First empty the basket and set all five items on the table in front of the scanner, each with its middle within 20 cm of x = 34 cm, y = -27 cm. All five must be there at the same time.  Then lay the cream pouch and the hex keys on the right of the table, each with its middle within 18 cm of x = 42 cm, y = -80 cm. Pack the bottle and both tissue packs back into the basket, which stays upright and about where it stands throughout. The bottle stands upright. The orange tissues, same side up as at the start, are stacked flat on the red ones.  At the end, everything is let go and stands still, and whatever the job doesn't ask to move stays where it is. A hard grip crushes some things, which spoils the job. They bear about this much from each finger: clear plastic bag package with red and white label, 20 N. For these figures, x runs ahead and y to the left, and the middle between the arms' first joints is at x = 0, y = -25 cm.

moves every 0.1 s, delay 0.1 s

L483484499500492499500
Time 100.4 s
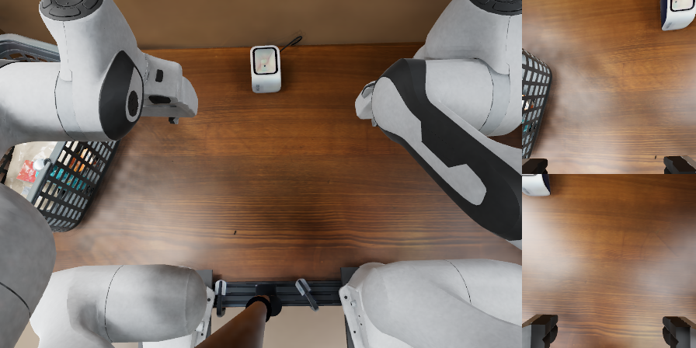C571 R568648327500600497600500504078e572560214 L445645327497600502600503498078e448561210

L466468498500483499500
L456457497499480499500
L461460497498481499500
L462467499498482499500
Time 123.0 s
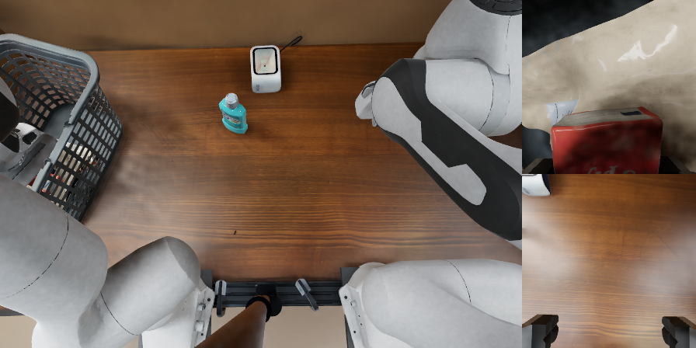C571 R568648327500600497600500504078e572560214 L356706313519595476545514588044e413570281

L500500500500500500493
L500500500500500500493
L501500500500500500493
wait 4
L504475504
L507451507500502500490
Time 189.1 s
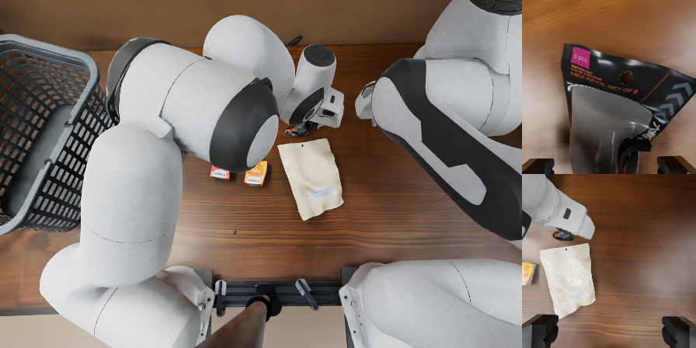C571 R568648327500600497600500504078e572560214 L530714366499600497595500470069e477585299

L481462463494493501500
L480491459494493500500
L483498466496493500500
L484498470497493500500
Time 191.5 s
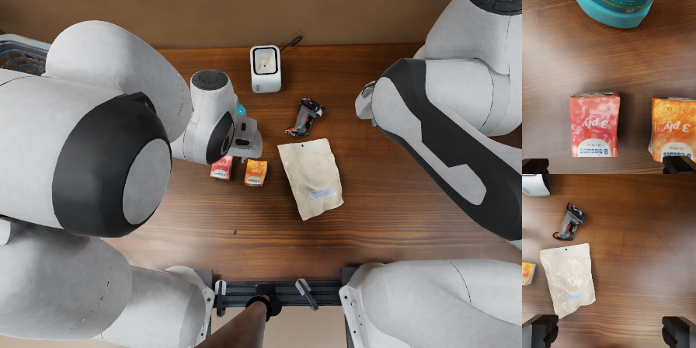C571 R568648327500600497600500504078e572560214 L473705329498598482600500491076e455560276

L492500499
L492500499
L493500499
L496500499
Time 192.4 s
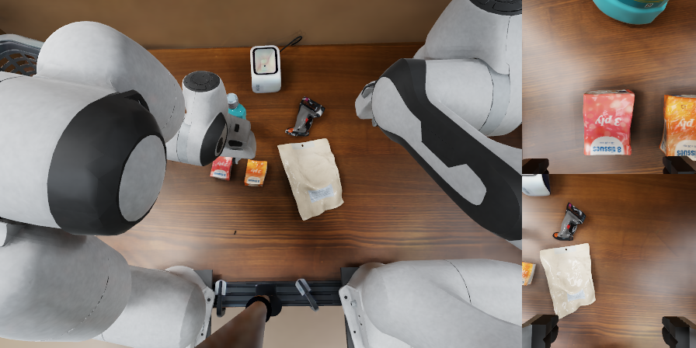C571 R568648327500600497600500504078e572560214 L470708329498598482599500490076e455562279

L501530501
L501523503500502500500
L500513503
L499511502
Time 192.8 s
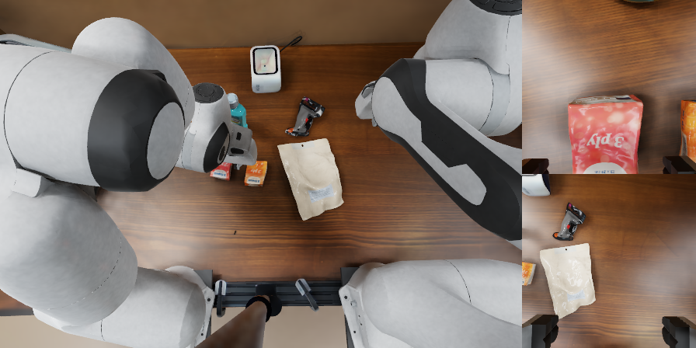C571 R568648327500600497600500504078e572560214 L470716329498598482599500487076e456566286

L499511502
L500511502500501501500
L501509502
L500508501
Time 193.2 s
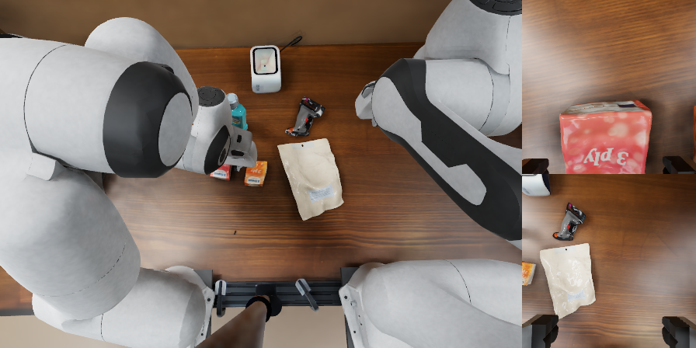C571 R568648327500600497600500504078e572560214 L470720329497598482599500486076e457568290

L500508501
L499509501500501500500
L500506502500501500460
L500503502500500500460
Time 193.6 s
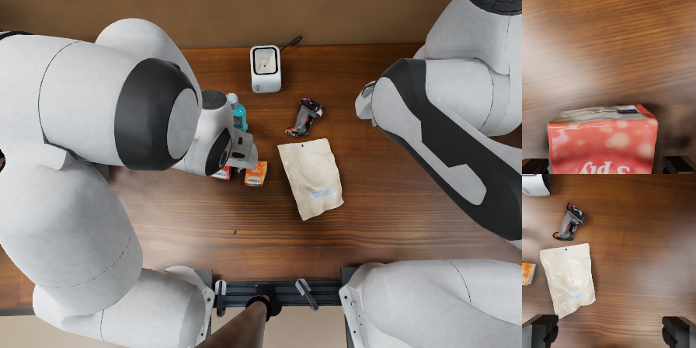C571 R568648327500600497600500504078e572560214 L470723329497598482599500485052e458570292

L499500501500500500476
L499500500500500500493
L499501500500500500493
L499500500500500500493
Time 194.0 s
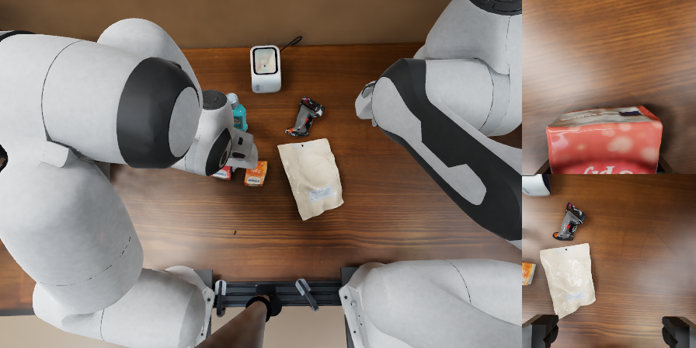C571 R568648327500600497600500504078e572560214 L470722329497598483599500485044e457568289

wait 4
L499485500
L499470500
L499460500
L494463499498498500490
L488469500497496501490
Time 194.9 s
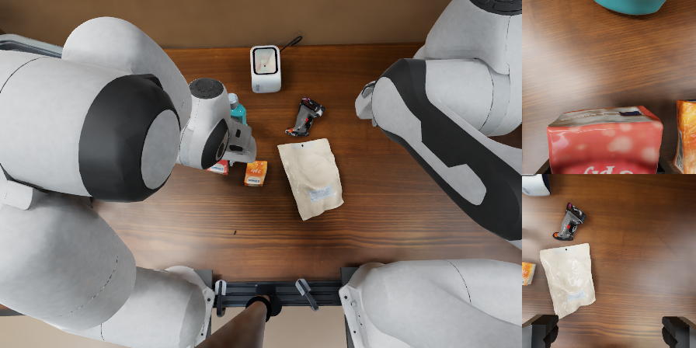C571 R568648327500600497600500504078e572560214 L468708330497598482599501487044e454561278

L485470501498495501490
L484469501498495502490
L482470500497494502490
L480471502497494502490
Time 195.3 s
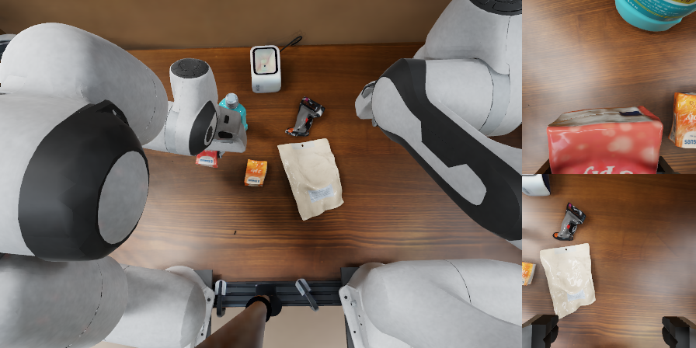C571 R568648327500600497600500504078e572560214 L462696330497598479600502495044e451557267

L480470503498495502490
L481470501497495502490
L482470501497494502490
L481470503497494502490
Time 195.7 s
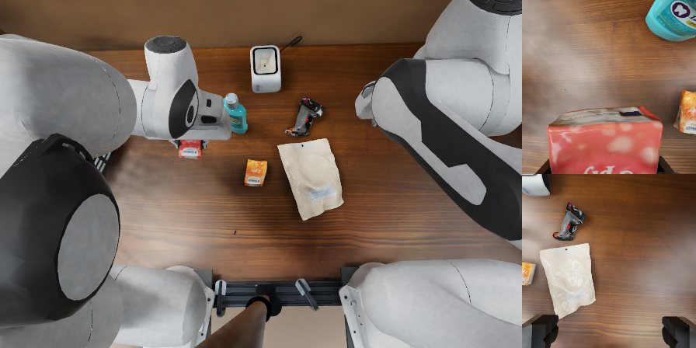C571 R568648327500600497600500504078e572560214 L452682331496597475600505504044e447554255

L481470502498495502490
L481471502497495502490
L480470501497495502490
L481470502497495502490
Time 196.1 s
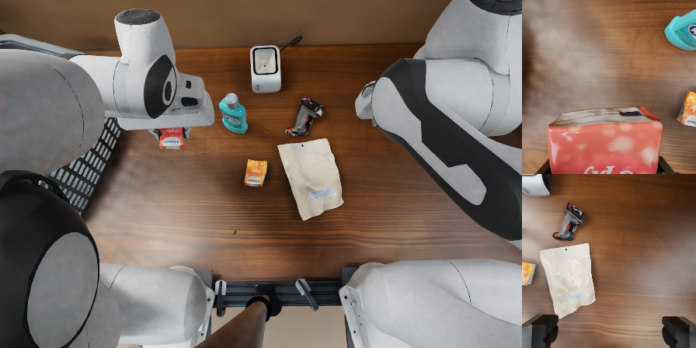C571 R568648327500600497600500504078e572560214 L444670332496596471599508512044e446553248

L481470502498494502490
L481471502498494502490
L479471502497494503490
L480472502497494503490
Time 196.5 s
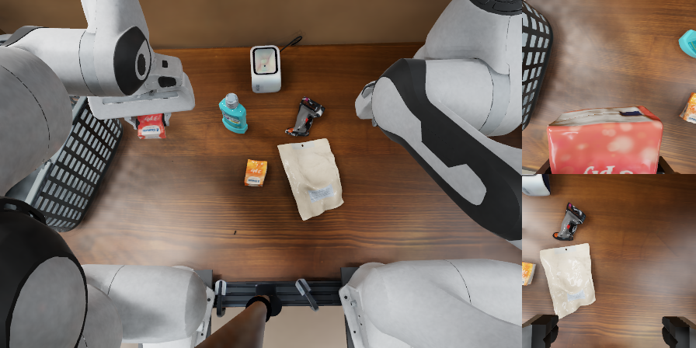C571 R568648327500600497600500504078e572560214 L435658333496594468597511521044e445553244

L478473502497495502490
L475475502497494502490
L473476502497494502490
L473479502498493501490
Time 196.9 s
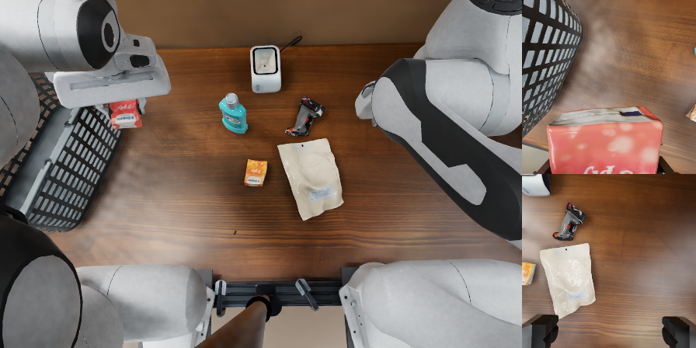C571 R568648327500600497600500504078e572560214 L425648333497593464594515529044e444553243

L472483502499492501490
L469485502499491501490
L468487502500490501490
L468489503501488500490
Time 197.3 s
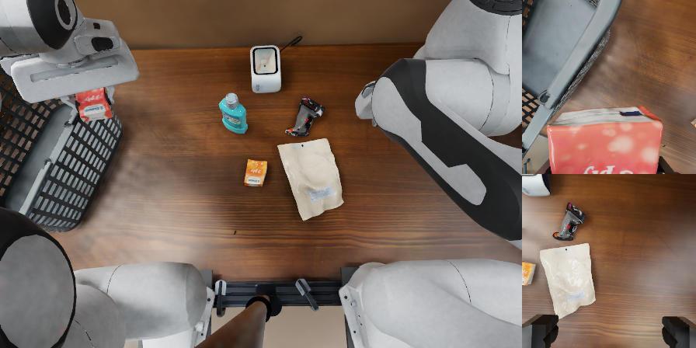C571 R568648327500600497600500504078e572560214 L411642334501593464589516543044e443553244

L468492502502488500490
L468495502502489500490
L468497503502489500490
L467499503502489500490
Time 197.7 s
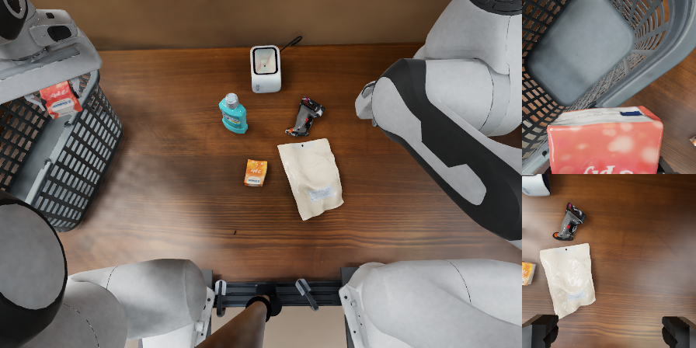C571 R568648327500600497600500504078e572560214 L399640334506594468581515557044e441553246

L466500503502489499490
L467501503502489500490
L467502503502489500490
R492509508500502500500 L473505503502490500490
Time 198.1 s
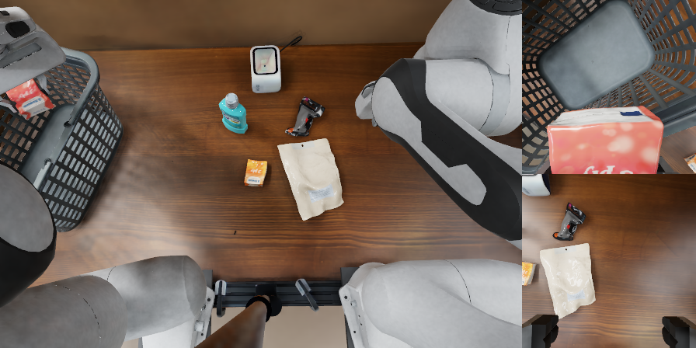C571 R568648327500600497600500504078e571559216 L384640334510595472570513570044e438554250

R483519517500504500500 L478507504502491499490
R478525522500505500500 L480508504502491500490
R479523522500505500500 L478515504502492500490
R481520520501505500500 L477522504503494500490
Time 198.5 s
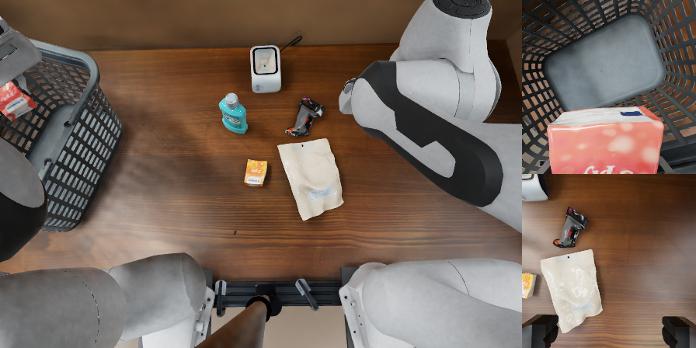C571 R560657334500600497600500497078e570556228 L374644334514596477560511579044e435555256

R480521520501505500500 L477527505503494499490
R480523521501505500500 L484530505502496500490
R480522521500505500500 L490532506502498500490
R480521521500505500500 L494534507
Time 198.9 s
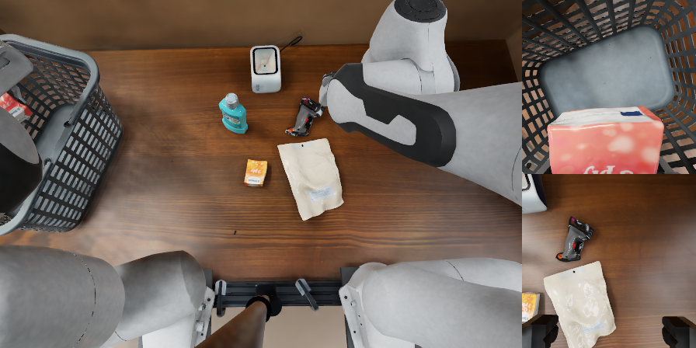C571 R552666342500600498599500490078e568554243 L367656336515597480556508583044e431557263

R479521521500505500500 L494535505502499500490
R480522521501505500500 L495534504502499500490
R481522520501505500500 L498534504502499500490
R481522520501505500500 L497535505502498500490
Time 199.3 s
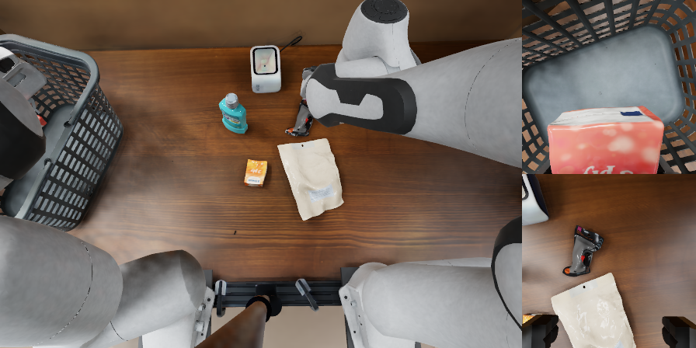C571 R544675351499600499598500482078e566554259 L365671337515597483554507584044e428560271

R481522521500505499500 L496536506
R480522521500505499500 L497535505502499499490
R481524520500505500500 L497534505502499500490
R483525518501505500500 L496534505503499500490
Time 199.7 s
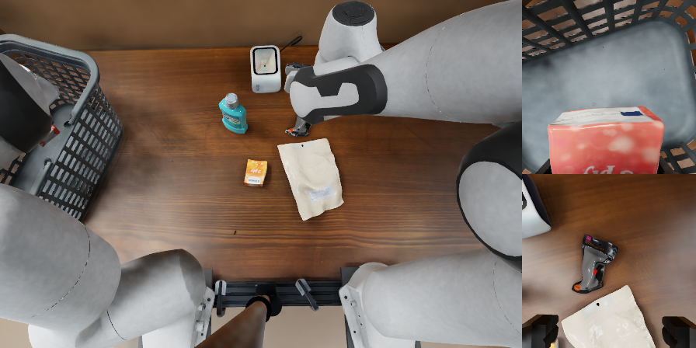C571 R535685359500600499597500475078e564558274 L363686338515598485553505585044e425565279

R484526517501505499500 L497535505
R488529513501503499500 L497535506502498500490
R492532510 L497534506
R496531507 L497531506502499500490
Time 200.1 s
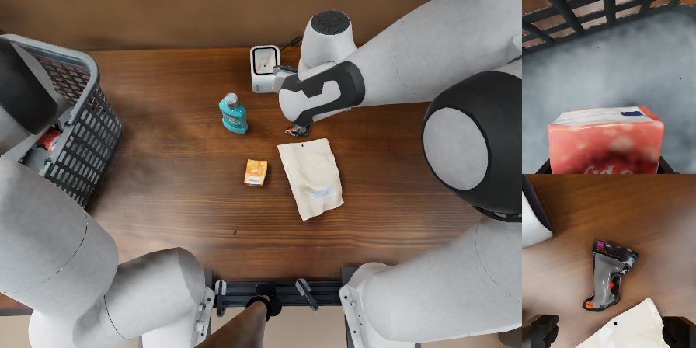C571 R530697364500600500596500470078e562564286 L362700339515598488551503586044e421570287

R497520506 L498521504
R498508503 L498515504
R500502501 L499514504501499499490
R500504500 L498516504
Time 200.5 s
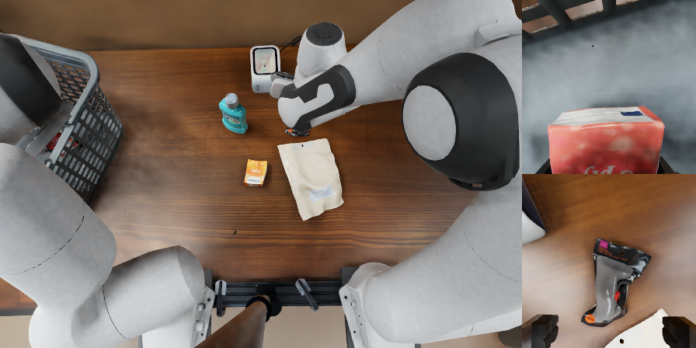C571 R529703365500600500596500470078e560568292 L361708340515598489550502586044e418575292

R500505500 L498515503
R500504501 L499509503501500500490
R500502501 L500507503
R500502501 L500508502
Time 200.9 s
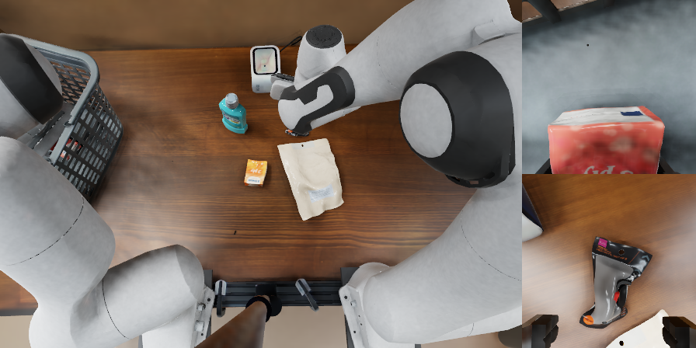C571 R529704365500600500596500470078e560569293 L360713341515598490550501587044e416578294

R500503501 L500509502501499500490
R500503501 L500508503
R500502501 L500506503
L500504503
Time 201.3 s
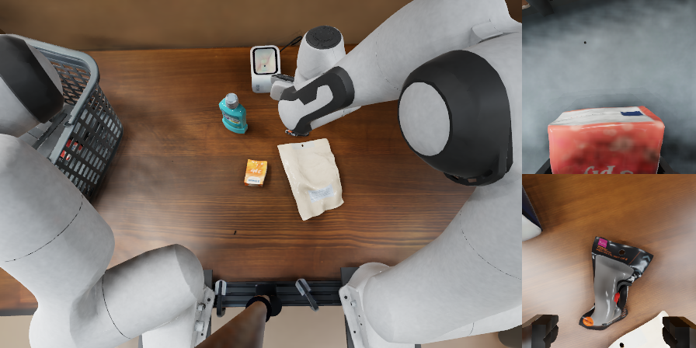C571 R529705365500600500596500470078e560569293 L360715341515598490549501587044e416579295

L500502503
L500501501
hold
hold
hold
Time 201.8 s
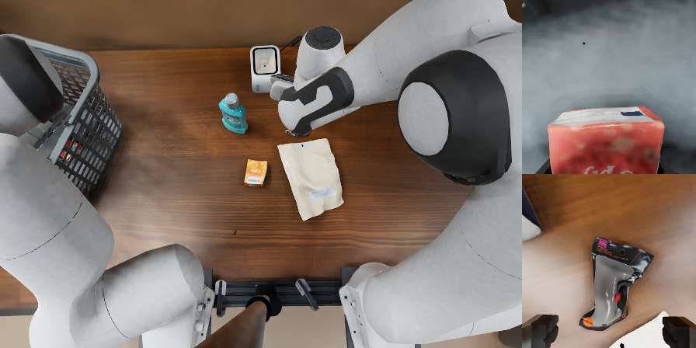C571 R529705365500600500596500470078e560569293 L360716341515598491549501587044e415580295

hold
hold
hold
R500515500500501500500 L500500501500500500526
R500530499 L500500501500500500526
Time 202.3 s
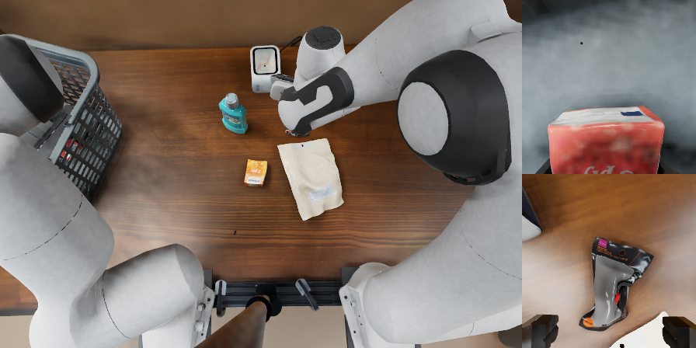C571 R530706365501600500595499470078e559571296 L360716341515598491549501587050e415580295

R500540499 L500500500500500500519
R500530500
R500519502
R500511501 L502485498501501499500
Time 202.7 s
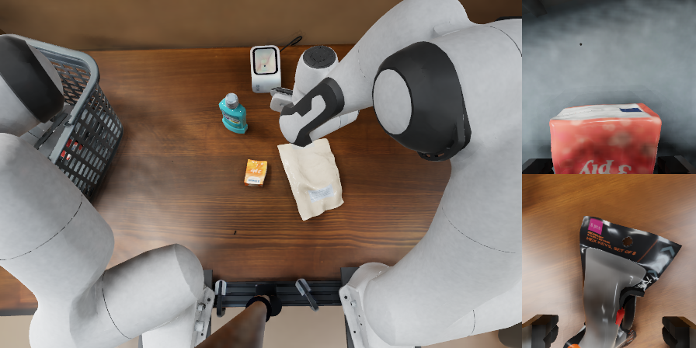C571 R530721364500600500595500470078e557578303 L360715342515598491550500587069e416578293

R500509500 L504470497
R500507500 L506459495
R500504501 L506461494500501499500
R500504501 L507467495500502499500
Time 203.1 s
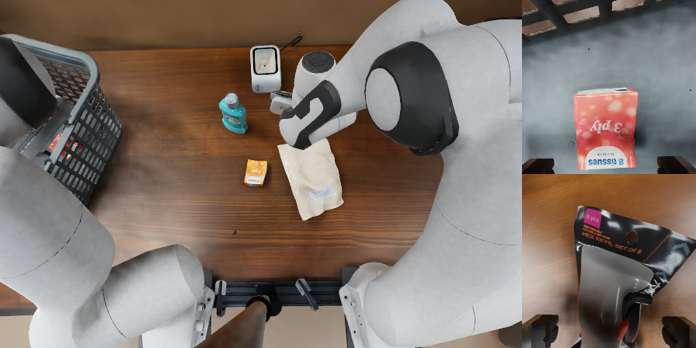C571 R530723364500600500595500470078e556580305 L362702341517598493550498586069e419572288

R500503500 L505467495
R500501500500500500460 L505464494501501499500
R500500500500500500460 L506464495501502499500
R500499500500500500471 L506465495
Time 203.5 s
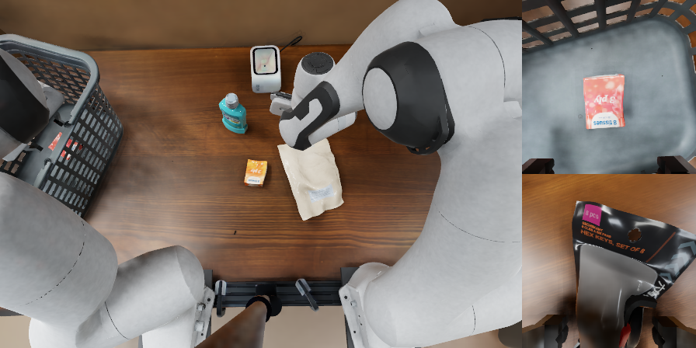C571 R530724365500600500595500470042e556580305 L364688339519598494552495585069e424565279

R500499500500500500492 L506466495500501500508
R500499500500500500493 L506465495500501499508
R500499500500500500493 L505465494500502499505
R500499500500500500493 L505465494500502499500
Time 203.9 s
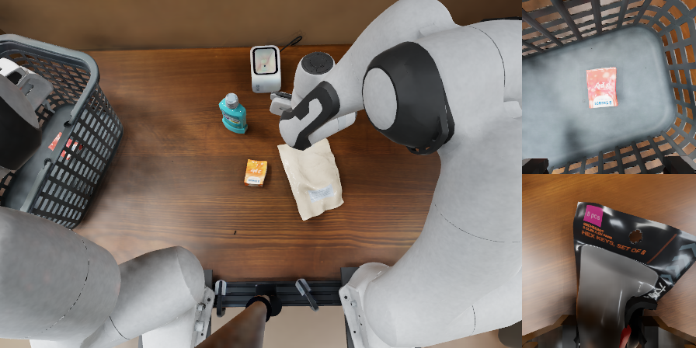C571 R530724365500600500595500470041e556580305 L366673338520598495554494584076e428560269

L506465496
L506465495500501499500
R501478499 L513460495501502499500
R501456500 L521456494501502498500
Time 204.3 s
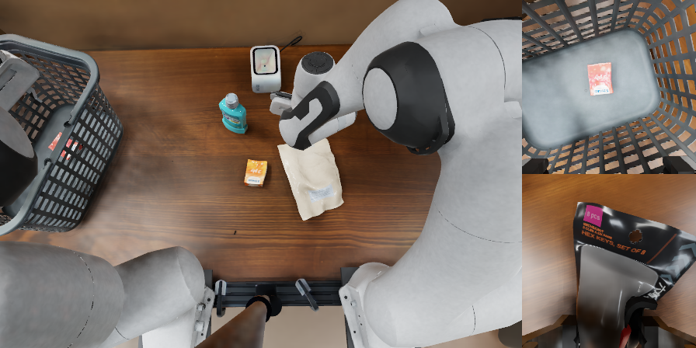C571 R530722365501600500595500470041e557577302 L369658336521598496556491582076e433556259

R518448502 L535460494502508498500
R533459504 L543469495502515498500
R541486507 L543487497501514498500
R535498507 L537495498501511498500
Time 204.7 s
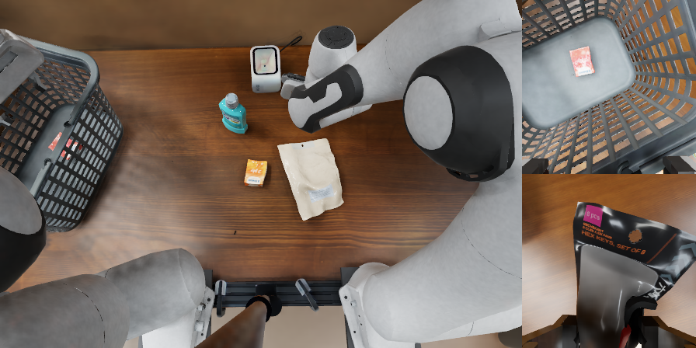C571 R543705367501600500595499469041e564569294 L387644335525597494570486570076e439554246

R528502506 L532499497501511499500
R531501507 L534499498502510499500
R535500508 L536500498501510498500
R534501507 L535503498501510498500
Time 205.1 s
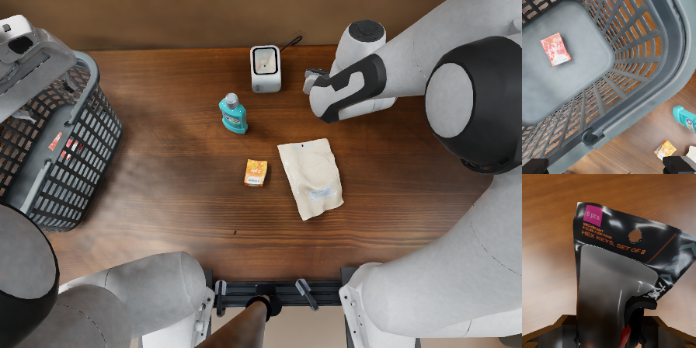C571 R555705370501600500595499469041e569568294 L400644335526596493579483559076e442553241

R532501507 L533506498501510498500
R532501508 L534507498502510499500
R533501508 L534508497502510499500
R533501508 L533510497502508500500
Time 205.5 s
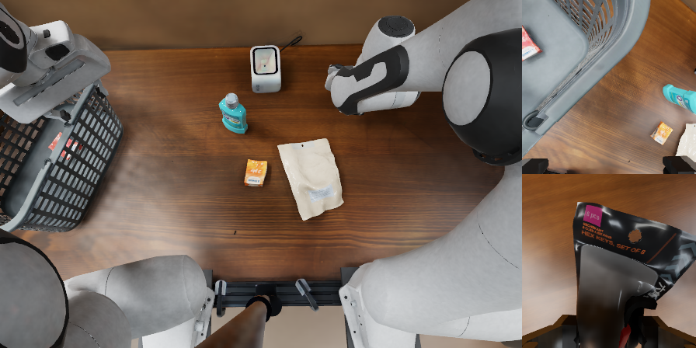C571 R570705373501600500595499469041e574569295 L414647335527596490587480546076e444553237

R533501508 L532511497501507501500
R533501508 L532513496500506502500
R533501508 L532514496500506503500
R533502508 L531515496501506503500
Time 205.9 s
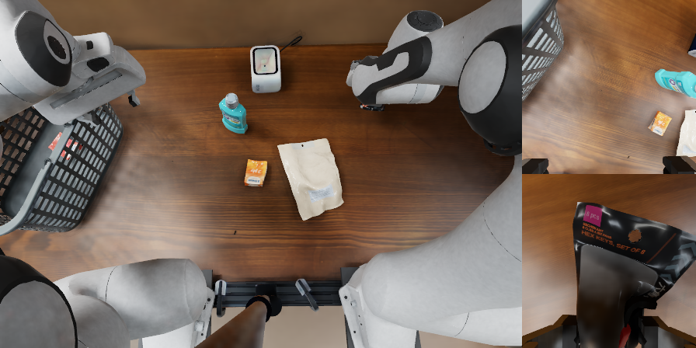C571 R586705376501600500595499469041e580571296 L429653333523597487592483535076e445554234

R533502508 L530516496501506503500
R534501508 L530517496500506502500
R533501508 L529518496500506502500
R533501509 L528519497500505502500
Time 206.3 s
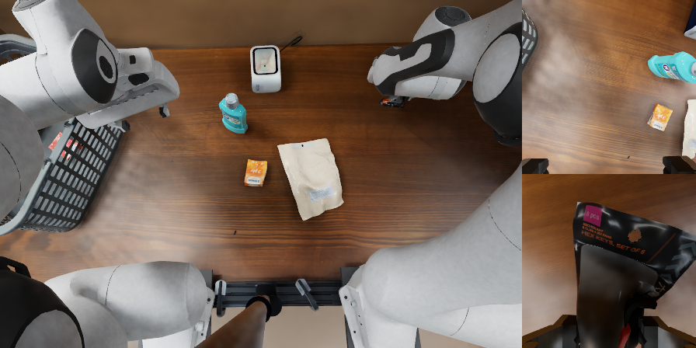C571 R599705379501600500595499469041e584573297 L441659332519597486595485527076e446554234

R533502509 L528520497500505503500
R533501508 L529520497500506503500
R533501508 L529520497501506503500
R533503508 L529520496501505502500
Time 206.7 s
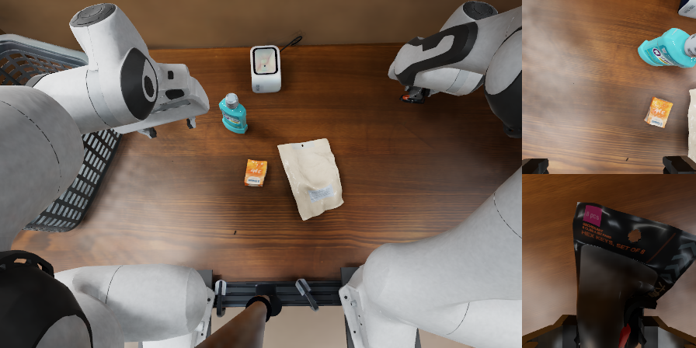C571 R613705382501600500595499469041e590576299 L453668331514598484598489518076e447553238

R533506509 L529520496500505502500
R533507508 L529519497500506502500
R521514506 L528520498500506503500
R510521504 L528520497500506503500
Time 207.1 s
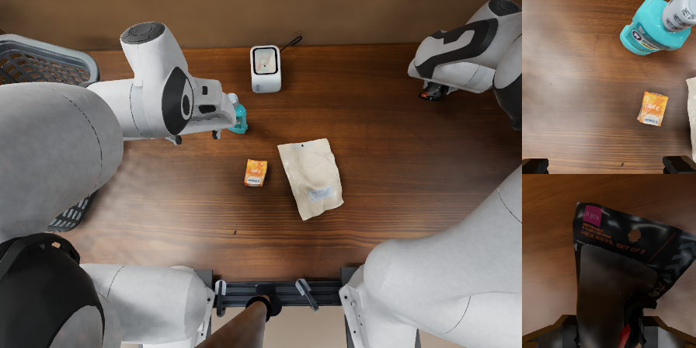C571 R626708384501600500595499469041e595580302 L465676329510598483599492509076e449553244

R503526503 L529520496500506503500
R503521503 L529519497501505502500
R503516502 L528519497501506502500
R500515501 L528519497500506503500
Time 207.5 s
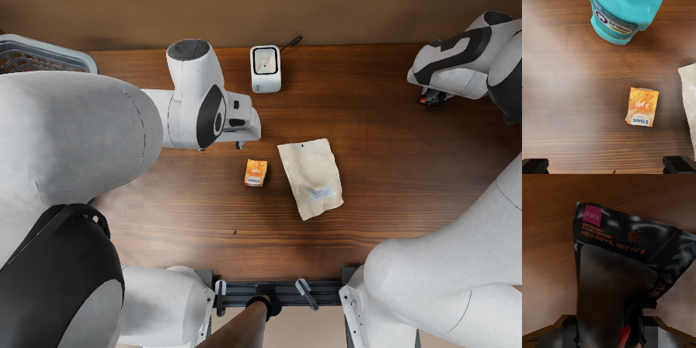C571 R627717385500600500595500469041e597586306 L477684327505598483600495500076e452554253

R500514501 L528520498500506503500
R500511501500500500504 L529519499500506503500
R501508502 L527519498500505503500
R500505502500500500490 L516511499501503502500
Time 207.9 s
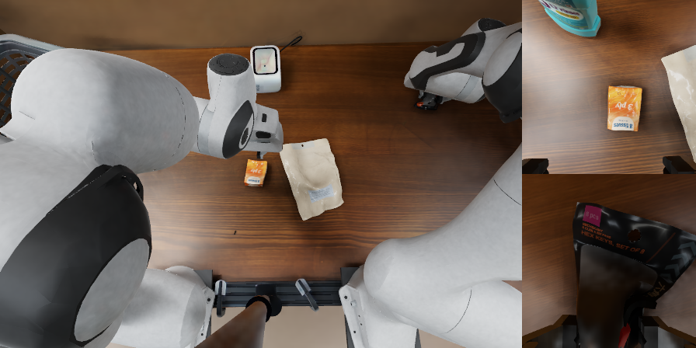C571 R627721385500600500595500469041e598588308 L489692326500598482600498491076e455556262

R500504501 L508513500
R500502501500500500504 L503516500500501501500
R500502501 L507521499500502501500
R501503501 L508517501
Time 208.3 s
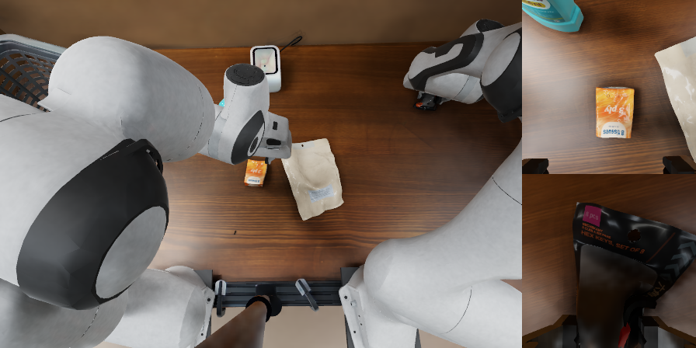C571 R627722385500600499595500469041e598589308 L493699325499598482599499489076e457558268

R501503500 L505510500501501501500
R500503500500500500490 L503508500
L503508501
R500502501500500500504 L502506501
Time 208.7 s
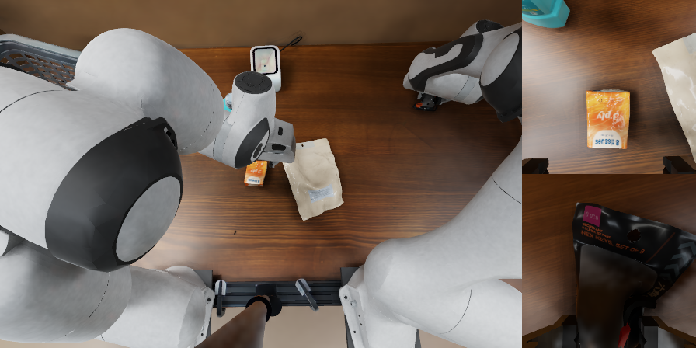C571 R627723385500600499595500469041e598589309 L495703325498598482599500488076e459560274

L500505501
L500506500
L500508500
L500507501
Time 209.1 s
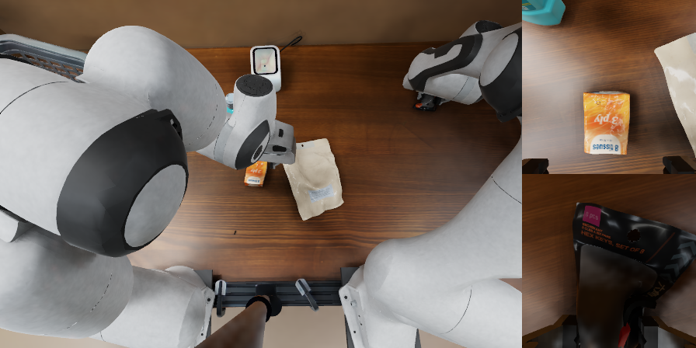C571 R627723385500600499595500469041e598590309 L495705325498598482599500488076e459561276

L500502501
hold
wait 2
L500513500
L500524499
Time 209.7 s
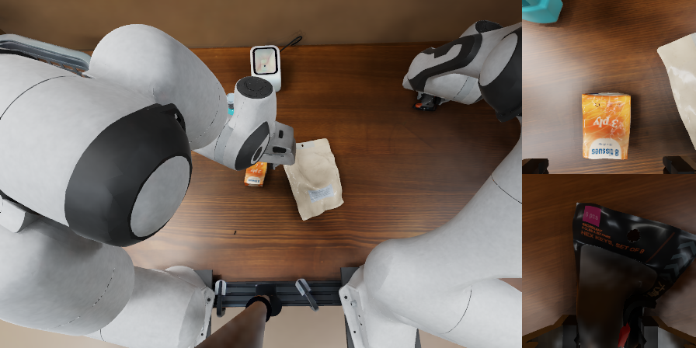C571 R627723385500600499595500469041e598590309 L495707325498598482599500488076e460563280

L500530499
L500522501
L501512502
L501510501
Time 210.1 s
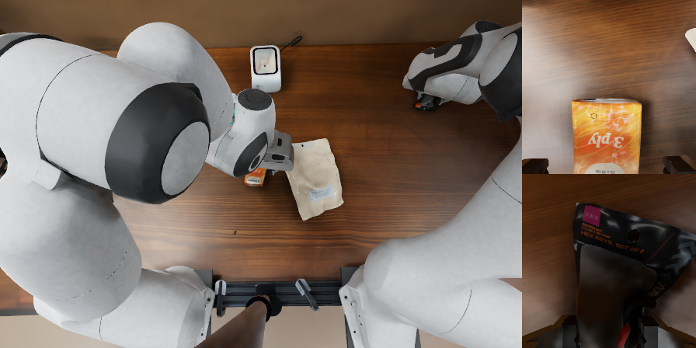C571 R627723385500600499595500469041e598590309 L494716325498598482599500488076e462568287

L501511500
L500510501
L500508501
L500507501
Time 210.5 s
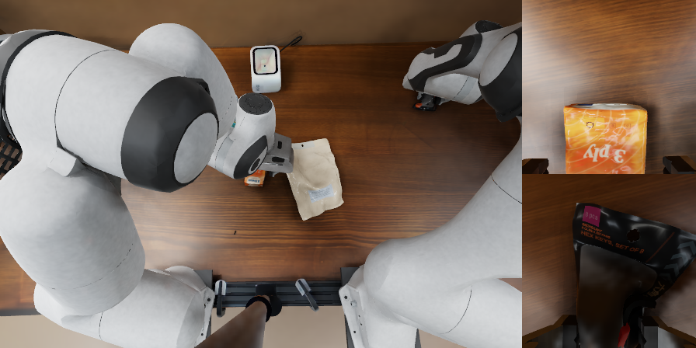C571 R627723385500600499595500469041e598590309 L494720325498598482599500488076e464570290

L500508500
L501508500
L501505500
R500500500500500500538 L501502501500500500464
